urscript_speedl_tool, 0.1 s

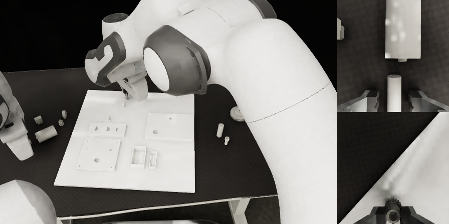R -136 688 744, 2 100 2, 63 0 -78, 15. L -437 712 541, 0 100 0, 59 0 -81, 33. Camera 726, 0 73 69, 100 0 0

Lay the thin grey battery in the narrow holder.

speedl(in_tool([0.000, 0.000, 0.000, 0.00, 0.00, 0.00]), a=5) # right
rq_move(255) # right
speedl(in_tool([0.000, 0.000, 0.000, 0.00, 0.00, 0.00]), a=5) # left
rq_move(150) # left
